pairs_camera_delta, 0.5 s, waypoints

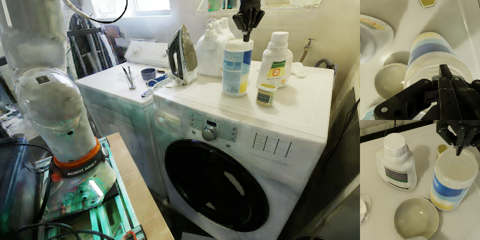R 242 -297 637, 8 82 57, -87 34 -36, 0. Camera 361, -8 -82 -56

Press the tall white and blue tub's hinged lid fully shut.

position x=+10 y=-6 z=-22 rotation rx=-0.6 ry=-0.5 rz=+0.0 grip=+43
